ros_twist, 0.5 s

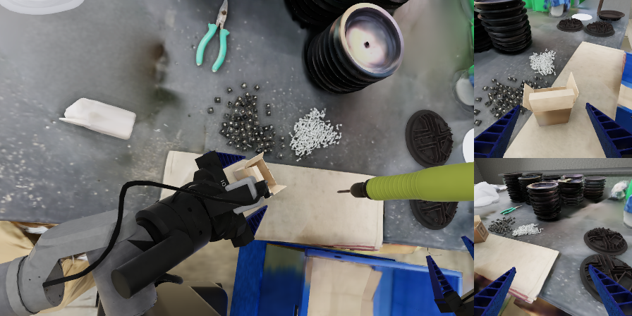R 240 -408 138, 88 39 -28, 40 -92 -4, 103. L 334 -4 89, 46 -79 -40, -87 -50 0, 95. Camera 268 233 698, 17 -31 -93, 7 -94 33

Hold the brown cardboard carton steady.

right_twist: {linear: {x: 0.000, y: 0.000, z: 0.000}, angular: {x: 0.00, y: 0.00, z: 0.00}}
right_gripper: {position: 0.103}
left_twist: {linear: {x: 0.002, y: 0.002, z: 0.060}, angular: {x: 0.45, y: 0.20, z: -0.38}}
left_gripper: {position: 0.095}
